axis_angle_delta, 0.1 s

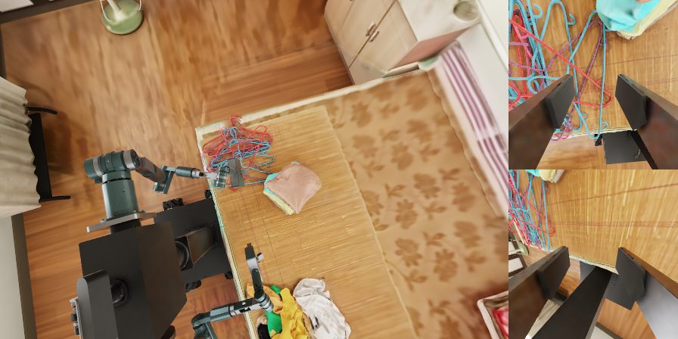R 344 -94 217, -2 47 -88, 2 -88 -47, 51. L 407 308 186, 25 -3 -97, -10 -99 1, 44. Camera 425 119 1401, 5 17 -99, 96 -28 0

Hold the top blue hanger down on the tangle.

right position: -1.5 5.6 -2.1; rotation: 1.00 0.00 -0.02 5.1; gripper: 4.5
left position: -0.3 -1.8 -3.0; rotation: -0.04 -0.91 -0.42 2.2; gripper: 3.6
